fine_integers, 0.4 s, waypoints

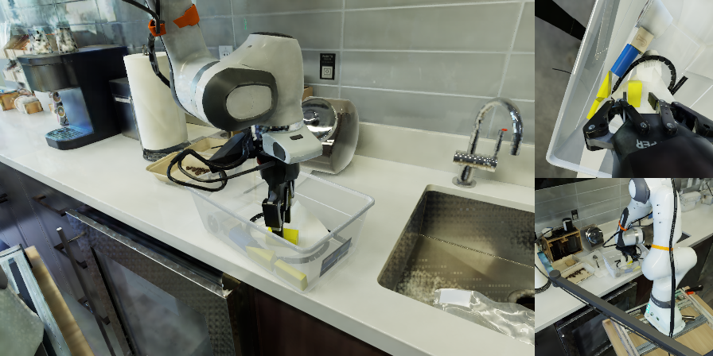R 458 -70 44, 0 0 -100, 88 48 0, 53. Camera 81 -439 419, 61 65 -45, 71 -70 -6
45780,-7008,4406,-16058,-26979,-21,5263

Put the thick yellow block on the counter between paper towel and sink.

45738,-7209,3108,-16098,-27082,-76,5240
